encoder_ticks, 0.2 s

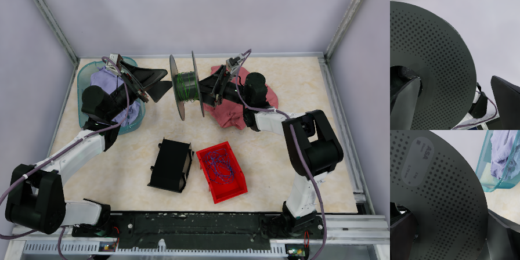R joints 21 105 56 51 -46 75, 383 -2 238, 40 92 5, 29 -7 -96, 78. L joints -15 76 44 50 35 -86, 335 80 358, 60 -76 26, -35 4 94, 88. Camera -166 -35 942, 49 4 -87, 1 -100 -4
2291,3239,2690,2634,1527,2901,78,1872,2909,2545,2618,2444,1068,88

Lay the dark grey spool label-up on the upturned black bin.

2293,3232,2691,2630,1531,2891,38,1967,2891,2489,2671,2546,1013,88
